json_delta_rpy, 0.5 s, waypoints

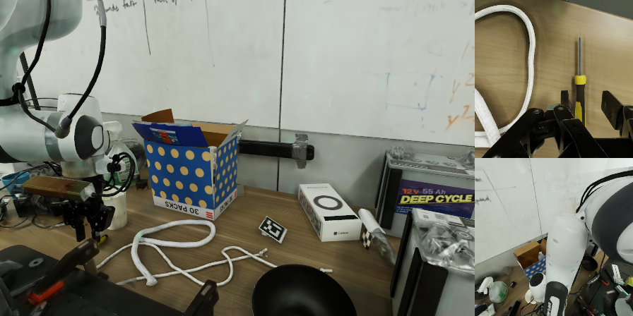R 314 323 47, -17 3 -99, -25 97 7, 36. Camera -5 -249 451, 84 41 -35, 43 -90 -2

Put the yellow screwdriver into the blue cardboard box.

{"arm": {"position": {"x": -0.6, "y": 1.4, "z": -30.8}, "rotation": {"roll": 0.6, "pitch": -0.4, "yaw": 1.5}}}
